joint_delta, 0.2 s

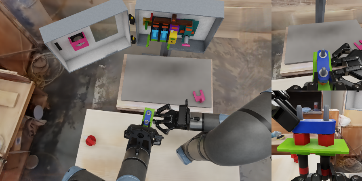R joints -55 -147 -121 67 137 -17, 430 55 945, 9 97 -24, 100 -9 1, 16. L joints -112 -94 -152 21 98 -10, 382 72 1027, 70 -14 -70, -17 -98 3, 22. Camera 247 80 1769, 35 5 -94, 5 -100 -3

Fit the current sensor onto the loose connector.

R500500500500500500484 L500500500500500500513
